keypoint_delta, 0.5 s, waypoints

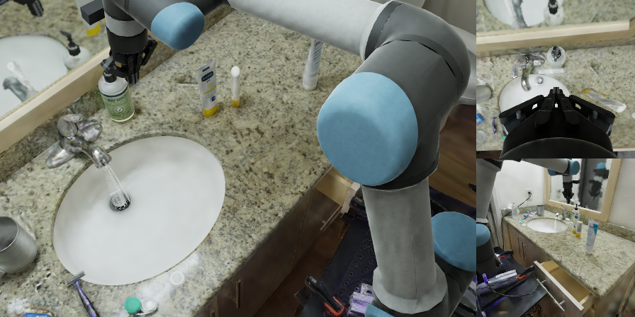R -226 709 700, -14 99 9, 71 3 71, 1. Camera 921, 0 82 57, 100 0 0

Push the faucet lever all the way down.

R405511417503501500492500498
